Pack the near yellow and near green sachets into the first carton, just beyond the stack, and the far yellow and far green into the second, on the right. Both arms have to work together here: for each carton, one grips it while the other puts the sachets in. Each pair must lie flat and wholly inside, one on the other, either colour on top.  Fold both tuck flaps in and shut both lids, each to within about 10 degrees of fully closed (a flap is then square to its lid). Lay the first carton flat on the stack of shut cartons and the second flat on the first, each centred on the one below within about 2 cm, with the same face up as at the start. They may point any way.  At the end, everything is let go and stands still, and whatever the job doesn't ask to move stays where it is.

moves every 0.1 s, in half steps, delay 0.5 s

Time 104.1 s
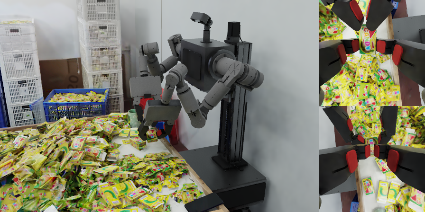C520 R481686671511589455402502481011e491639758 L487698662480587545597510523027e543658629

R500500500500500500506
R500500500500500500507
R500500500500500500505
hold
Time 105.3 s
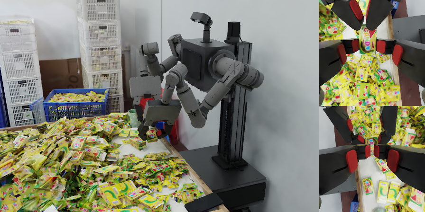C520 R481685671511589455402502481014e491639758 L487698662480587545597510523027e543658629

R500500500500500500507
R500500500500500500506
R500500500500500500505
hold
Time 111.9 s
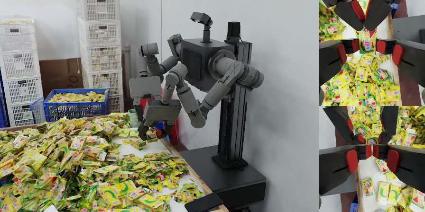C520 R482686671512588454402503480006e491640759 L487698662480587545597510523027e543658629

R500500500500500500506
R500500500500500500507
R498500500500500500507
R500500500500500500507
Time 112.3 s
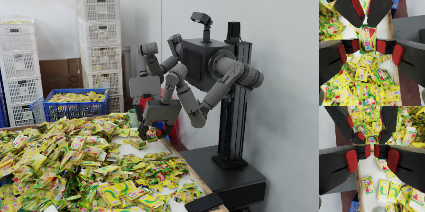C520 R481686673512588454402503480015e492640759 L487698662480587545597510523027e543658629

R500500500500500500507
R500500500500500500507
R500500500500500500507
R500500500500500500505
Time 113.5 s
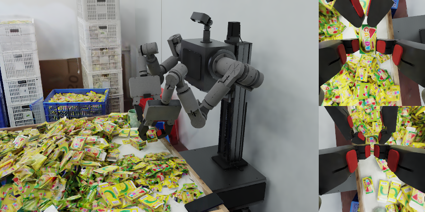C520 R481686673512588454402503480015e492640759 L487698662480587545597510523027e543658629

R500500500498500500507
R500500500500500500506
hold
R500500500500500500505
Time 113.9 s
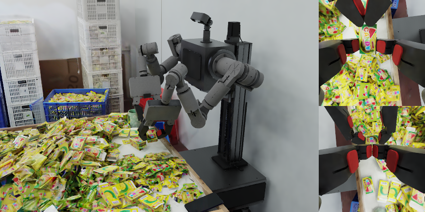C520 R481686673512588454402503480004e492640759 L487698662480587545597510523027e543658629

hold
hold
hold
hold
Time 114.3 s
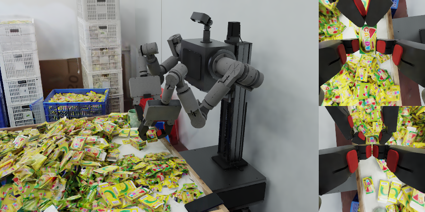C520 R481686673512588454402503480006e492641759 L487698662480587545597510523027e543658629

R500500500500500500507
R500500500500500500507
R500500500500500500507
R500500500500500500506
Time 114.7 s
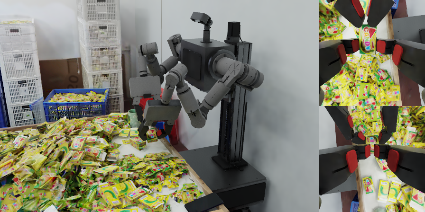C520 R481686673512588454402503480014e492640759 L487698662480587545597510523027e543658629

R500500500500500500506
R500500500500500500506
R500500500500500500506
hold
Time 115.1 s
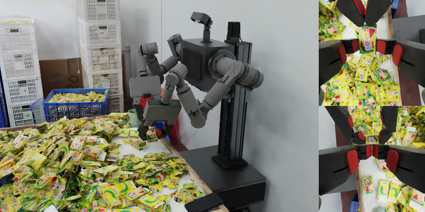C520 R481686673512588454402503480004e492640759 L487698662480587545597510523027e543658629

hold
hold
hold
hold
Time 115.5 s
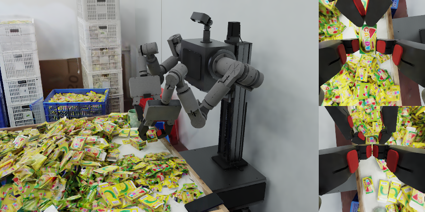C520 R481686673512588454402503480008e492640759 L487698662480587545597510523027e543658629

R500500500500500500507
R500500500500500500507
R500500500500500500507
R500500500500500500506
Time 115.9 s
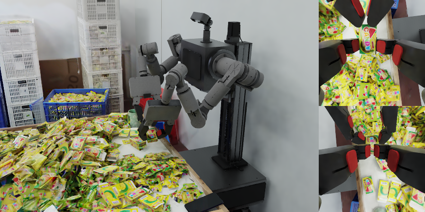C520 R481686673512588454402503480014e492640759 L487698662480587545597510523027e543658629

R500500500500500500506
R500500500500500500506
R500500500500500500507
R500500500500500500507
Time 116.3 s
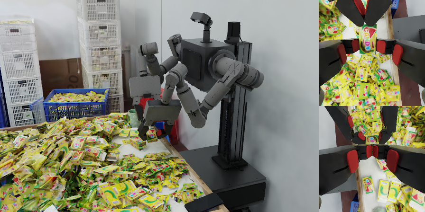C520 R481686673512588454402503480004e492640759 L487698662480587545597510523027e543658629

R500500500500500500506
R500500500500500500505
R500500500500500500505
hold
hold
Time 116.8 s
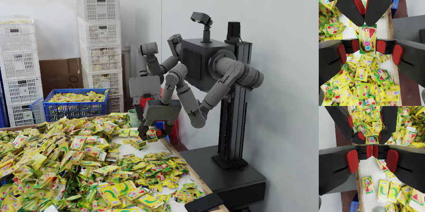C520 R481686673512588454402503480005e492640759 L487698662480587545597510523028e543658629

hold
hold
R500500500500500500506
R500500500500500500507
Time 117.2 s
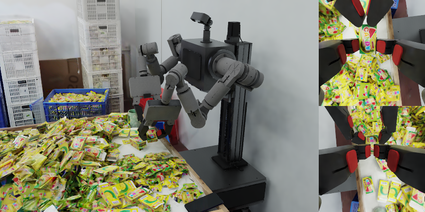C520 R481686673512588454402503480013e492640759 L487698662480587545597510523028e543658629

R500500500500500500507
R500498500500500500507
R500500500500500500507
R500500500500500500507
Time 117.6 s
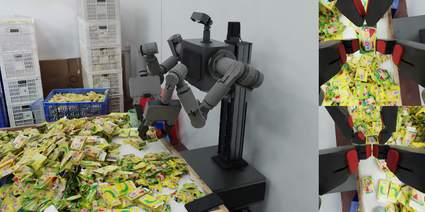C520 R481686673512588454402503480006e492640759 L487698662480587545597510523028e543658629

R500500500500500500507
R500500500500500500505
hold
hold
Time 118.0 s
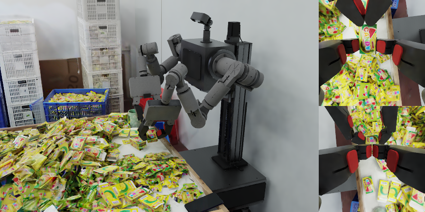C520 R481686673512588454402503480004e492640759 L487698662480587545597510523028e543658629

hold
hold
hold
R500500500500500500507
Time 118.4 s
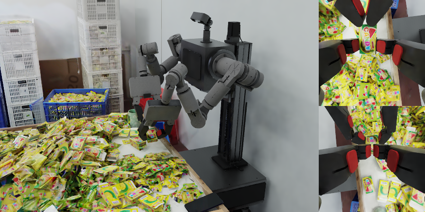C520 R481686673512588454402503480012e492640759 L487698662480587545597510523028e543658629

R500500500500500500507
R500500500500500500507
R500500500500500500506
R500500500500500500506
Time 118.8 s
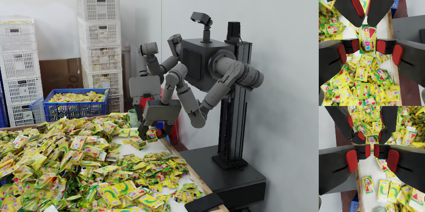C520 R481686673512588454402503480011e492640759 L487698662480587545597510523028e543658629

hold
hold
hold
hold
hold
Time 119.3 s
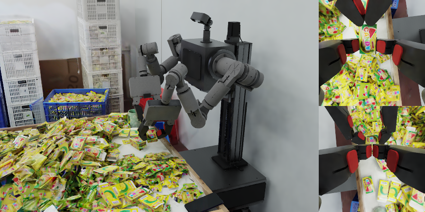C520 R481686673512588454402503480007e492640759 L487698662480587545597510523028e543658629

R500500500500500500506
R500500500500500500507
R500500500500500500507
R500500500500500500507
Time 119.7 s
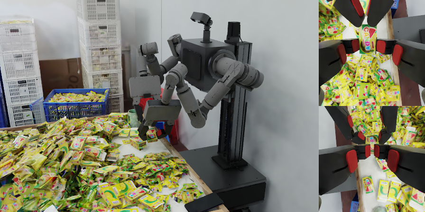C520 R481686673512588454402503480015e492640759 L487698662480587545597510523028e543658629

R500500498500500500507
R500500500500500500507
R500500500500500500507
R500500500500500500505
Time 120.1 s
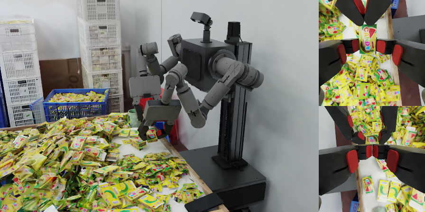C520 R481686673512588454402503480004e492640759 L487698662480587545597510523028e543658629

hold
hold
hold
hold
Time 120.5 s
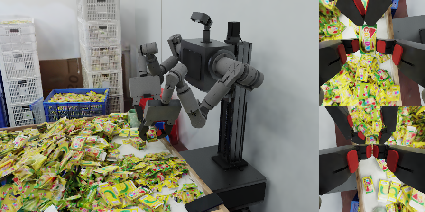C520 R481686673512588455402503480007e492640759 L487698662480587545597510523028e543658629

R500500500500500500507
R500500500500500500507
R500500500500500500507
R500500500500500500506
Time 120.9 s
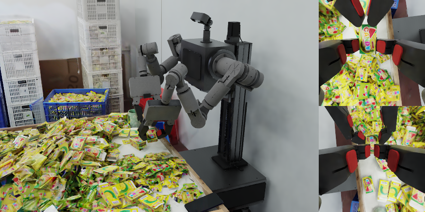C520 R481686673512588455402503480015e491640759 L487698662480587545597510523028e543658629

R500500500500500500506
R502500500500500500506
R500500500500500500507
R500500500500500500505
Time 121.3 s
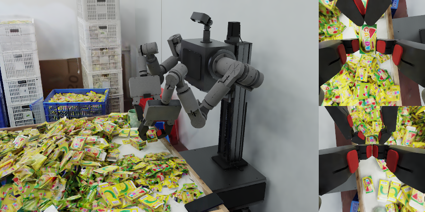C520 R481686673512588455402503480004e491640759 L487698662480587545597510523028e543658629

hold
hold
hold
hold
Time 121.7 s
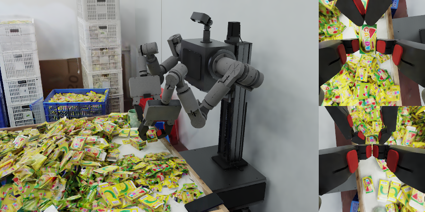C520 R481686673512588455402503480006e492640759 L487698662480587545597510523028e543658629

hold
R488494503500500500527 L499486452494494500500
R476488506500500500528 L499474402486486499500
R469492490493484508540 L500470384484482497500
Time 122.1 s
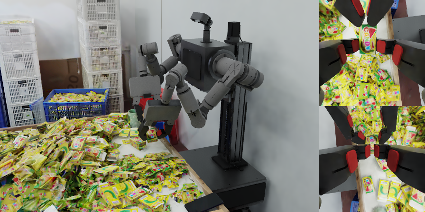C520 R481686673512588455402503480014e491640759 L487698662480587545597510523028e543658628

R466498472489470517540 L502470384484482497500
R463506453484456529540 L500470380482482499500
R460510439481444537540 L500470380482484499500
R458516437479440539518e460496529 L502470380482484499500
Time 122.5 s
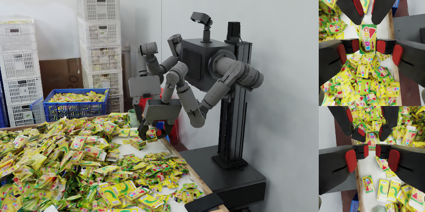C520 R480686674512588455402503480025e491640759 L486696656479588542596511525028e542656625

R458518435479442539508e464498528 L500470382484482497500
R458522435479444541500 L501482432490490497500
R458526437479444543500 L501496482e517484455
R459528433479444545500 Le521490455
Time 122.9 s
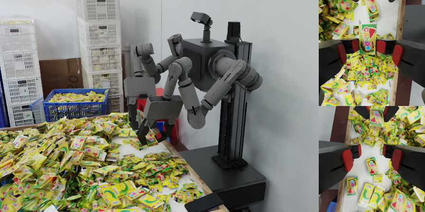C520 R472686667511586450412485456095e485639762 L486689631477593528592512536028e539648605

R458534435481446545500
R460536435481448547500
R458538435479448549500 Le518488465
R477520462488470527500 Le521488461
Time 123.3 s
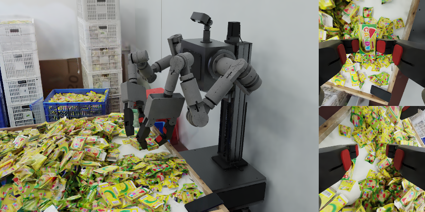C520 R464691653510581442448454428106e479638767 L486685612476596517589514543028e540641591

R495506492498494504500
hold
hold
hold
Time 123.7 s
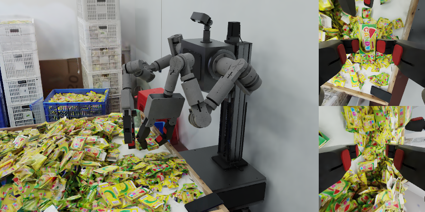C520 R454699639508575434499434425106e477638768 L486685613477596517589514543028e542640586

hold
hold
hold
hold
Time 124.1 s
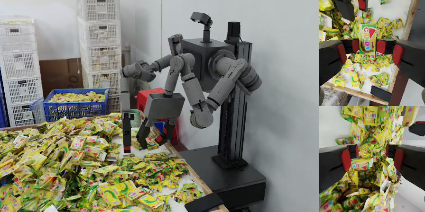C520 R452700636508573432510431428106e478637767 L486685613477596517589514543028e543638583

hold
R507514490
R513528483498502498500
R513526489
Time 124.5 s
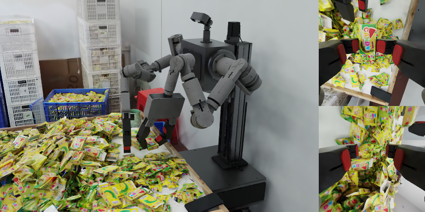C520 R452700636508573432510431428106e478637767 L486685613477596517589514543028e544638582

R508522499
R502514504
R499510508
R505508516504502500500
R511506521508502501500
R513506521508500501500
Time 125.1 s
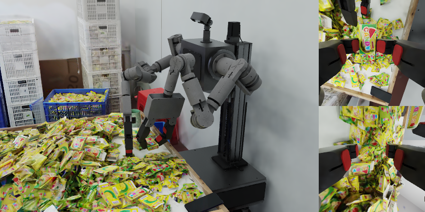C520 R455705634509572431508431428106e480639766 L486685613477596517589514543028e544638582

R515504517508500501500
R519502511508500501500
R521504510508500503500
R524504508508500503500
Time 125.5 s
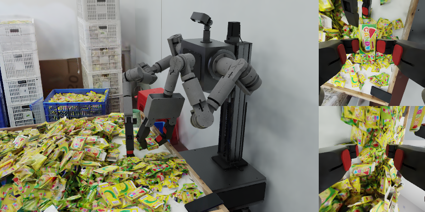C520 R456706635508573432509431428106e480641767 L486685613477596517589514543028e544638582

R524504508508500501500
R514502505
R504500502e511500493
Re508502495
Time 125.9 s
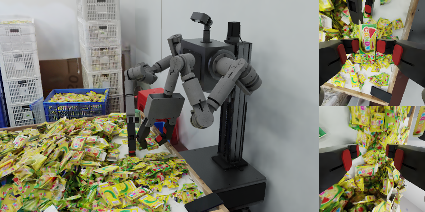C520 R459707639508577436509436424106e481641767 L486685613477596517589514543028e544638582

hold
hold
hold
R496492494
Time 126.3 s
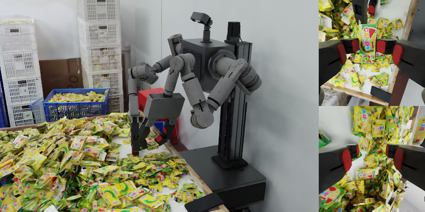C520 R463707640507579439510439421106e482640765 L486685613477596517589514543028e544638582

R493482485
R489490479
R485502479
R491504489
R498510502
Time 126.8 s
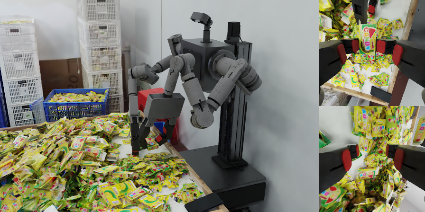C520 R462707640507579440509439421106e483640764 L486685613477596517589514543028e544638582

R498510506
R497510508
R511508513502498500500
R523506518504498500500
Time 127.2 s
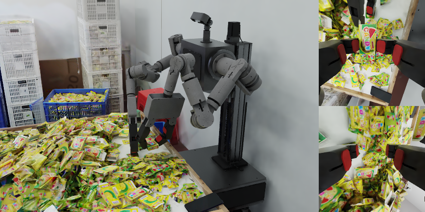C520 R461707637508580440509440421106e485636760 L486685613477596517589514543028e544638582

R527504518504500500500
R529504516504502500500
R531504514
R531502512502500500500e501514510
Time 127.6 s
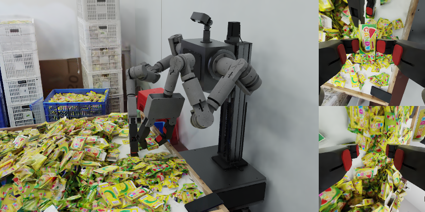C520 R461707637508579440510439421106e486637760 L486685613477596517589514543028e544638582

R531502510e497510510
R531502510502500500500
R531502512
R531500514
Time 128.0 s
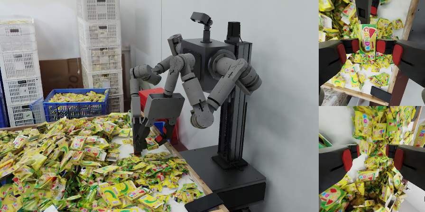C520 R466708640507581442511441420106e487641762 L486685613477596517589514543028e544638582

R531500514
R529500514
R529500514498500498500
R529500514e498524526
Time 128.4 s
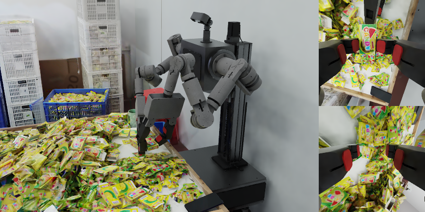C520 R472708643506582443512442419106e488645764 L486685613477596517589514543028e544638582

R529502514496502500500e496522528
R531500514
R517500509
R504502504
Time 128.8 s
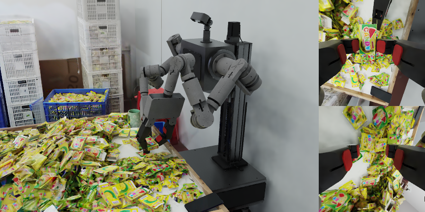C520 R479708645506581442512442419106e491649766 L486685613477596517589514543028e544638582

hold
hold
hold
R498488498500496498500
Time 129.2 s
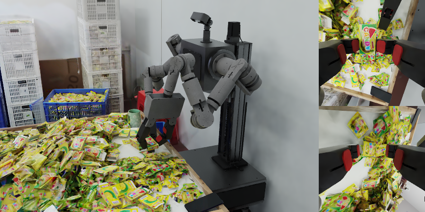C520 R485708648506580440511440421106e491653770 L486685613477596517589514543028e544638582

R496474498500494500500
R489482491502476500500
R479496483502460500500
R483498483500464500500
R485500489500472498500
R490502495500484500500
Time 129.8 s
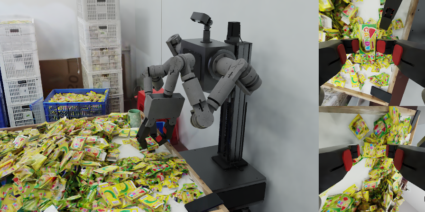C520 R485707649508581441511441420106e490652769 L486685613477596517589514543028e544638582

R494502502
R496508506
R496508506
R498508506
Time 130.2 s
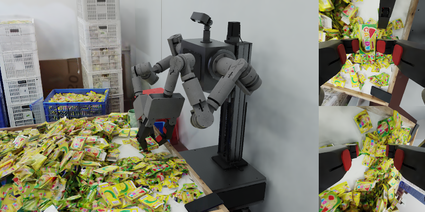C520 R481707648521582447529443423106e483641765 L486685613477596517589514543028e544638582

R498510506
R507506513498518500500
R517500521496534500500
R518500525496538500500
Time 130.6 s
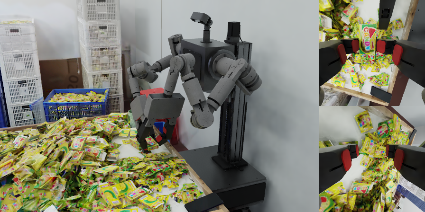C520 R481707647524581447533442426106e482638764 L486685613477596517589514543028e544638582

R520500525496538500500
R511500515498522500500
R502500504
hold
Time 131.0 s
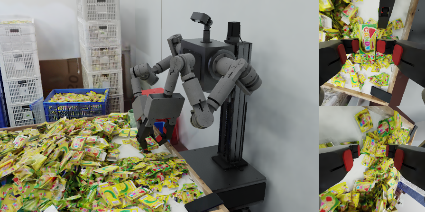C520 R481708648519581444527441424106e484644768 L486685613477596517589514543028e544638582

hold
R498474500
R496448500
R465444510498492500500
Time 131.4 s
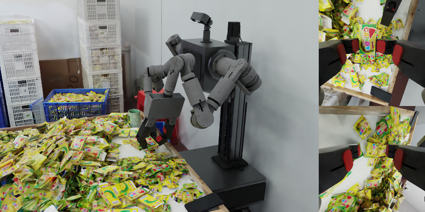C520 R485708652508579439510439422105e492656774 L486685613477596517589514543028e544638582

R441444514494484500500
R426456529494480500500e430460525
R421466543496480500500
R423480563498480500500
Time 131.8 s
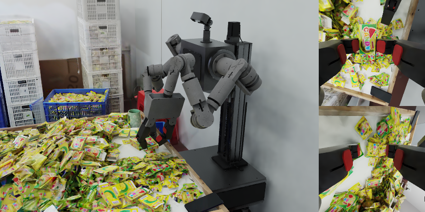C520 R484706654508580441509440420106e490655774 L486685613477596517589514543028e544638582

R421494577498482500500
R426502577498484500500
R437512574500486500500e474482526
R452528561500490500500e489494515
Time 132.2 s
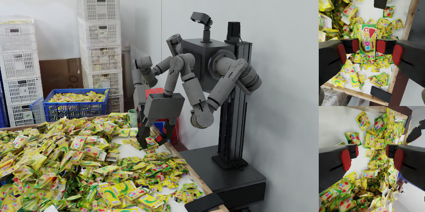C520 R472696658515578439518437424106e479647776 L486685613477596517589514543028e544638582

R467542548500490500500
R484526525
R496504504
R500496496
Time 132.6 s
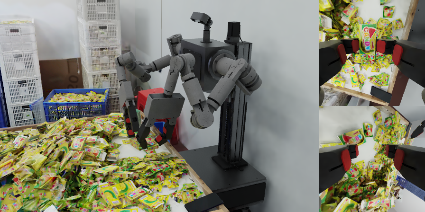C520 R456695674523578441527437428106e469642784 L486685613477596517589514543028e544638582

hold
hold
hold
hold
